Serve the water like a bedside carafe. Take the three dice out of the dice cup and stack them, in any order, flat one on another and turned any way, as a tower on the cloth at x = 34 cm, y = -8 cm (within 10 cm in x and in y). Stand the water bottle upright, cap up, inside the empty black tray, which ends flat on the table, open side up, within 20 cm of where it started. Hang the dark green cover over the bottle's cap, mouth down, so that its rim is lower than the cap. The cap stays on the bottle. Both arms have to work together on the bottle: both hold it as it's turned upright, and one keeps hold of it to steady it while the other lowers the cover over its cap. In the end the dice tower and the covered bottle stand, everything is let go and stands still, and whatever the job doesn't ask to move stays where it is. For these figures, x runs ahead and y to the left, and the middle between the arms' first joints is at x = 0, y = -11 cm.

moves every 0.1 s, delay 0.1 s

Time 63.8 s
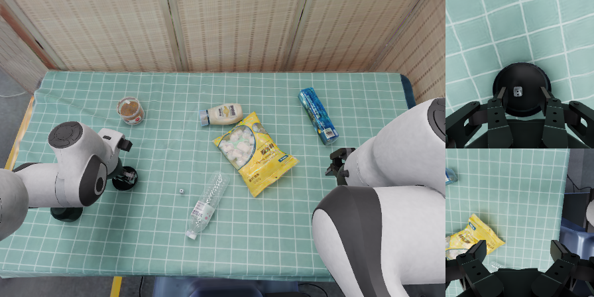C568 R559641280499600501502501400085e564557161 L422710310500600500595500469041e425561234

L499503503
L499501504
L499500504
L499499503
hold
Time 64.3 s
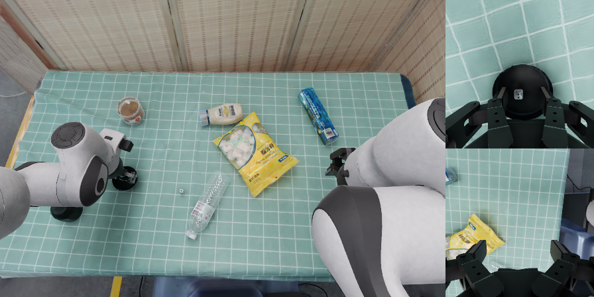C568 R559641280499600501502501400085e564557161 L422711310500600500595500469041e424562235

hold
hold
hold
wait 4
L500500499499500500460
L500500499500500500460
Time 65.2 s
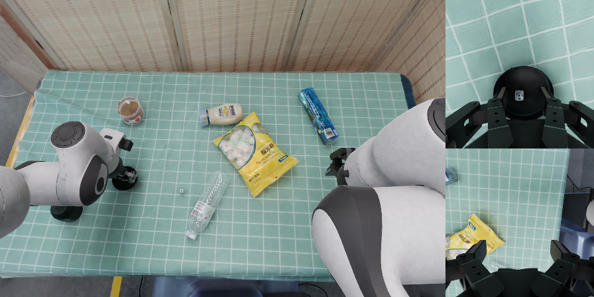C568 R559641280499600501502501400085e564557161 L422711311500600500595500469041e424562235

L500500500500500500460
L500500500500500500474
L500500500500500500488
L500500500500500500488
L500496500500500500489
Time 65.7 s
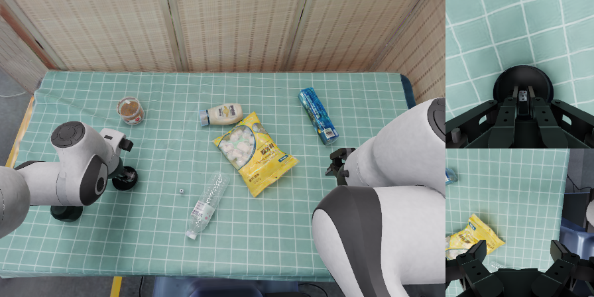C568 R559641280499600501502501400085e564557161 L422711311500600500595500469011e424562235

L500493500
L500486500
L500480500
L503468498500499500490
L506457496500498500490
L518456491501496499490
L529459486501494499490
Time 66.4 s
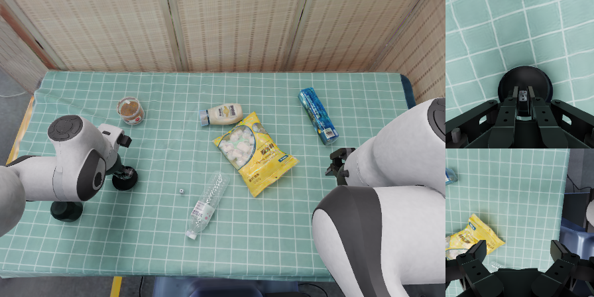C568 R559641280499600501502501400085e564557161 L421706312499600499595501469011e425560233

L540471480501493499490
L546482475500492499490
L549489473500492499490
L549492474500492498490
L547492475501492498490
